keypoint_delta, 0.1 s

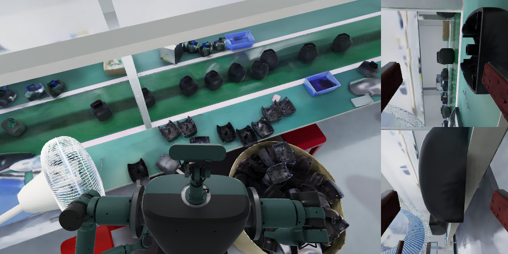R -61 1286 370, -79 1 62, 0 100 0, 70. L -264 1211 289, -24 5 97, 3 100 -5, 62. Camera 1305, 0 89 46, 100 0 0

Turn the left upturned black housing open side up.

R490500508500503500498494500 L500500500500504500500495500
